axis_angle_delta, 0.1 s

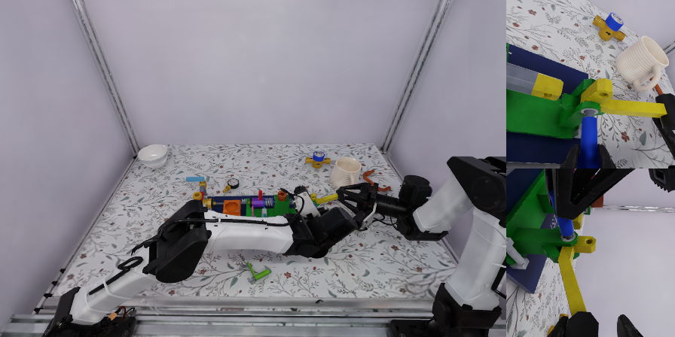R 348 -253 117, 46 88 -10, 1 11 99, 36. L 298 -164 88, 87 -22 -44, 3 -86 51, 12. Camera -173 6 660, 77 2 -64, 1 -100 -2

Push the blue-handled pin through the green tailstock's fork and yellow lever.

right position: 0.1 -0.2 0.3; rotation: -0.21 -0.88 -0.43 1.0; gripper: 3.6
left position: 0.4 0.1 0.0; rotation: -0.34 0.93 -0.12 0.7; gripper: 0.0
